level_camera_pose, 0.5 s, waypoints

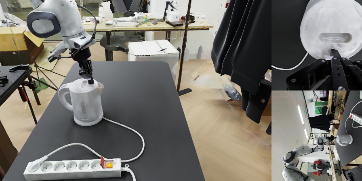R -193 430 724, 17 99 1, -2 -1 100, 0. Camera 624, 0 55 84, 100 0 0
R452608431517599501498499600000

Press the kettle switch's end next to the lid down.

R441603430517599500498500600000
